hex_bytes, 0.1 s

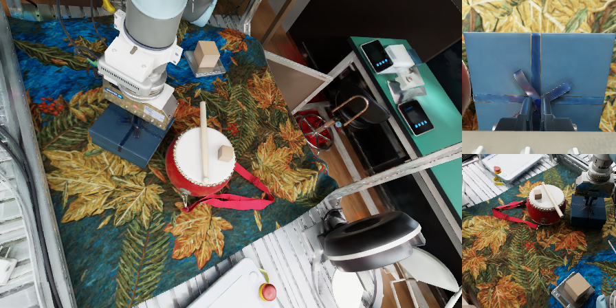R -5 579 344, 0 100 0, -94 0 35, 10. Camera 668, 36 83 43, 92 -40 0

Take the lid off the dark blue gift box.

8028017C3800800800FFF
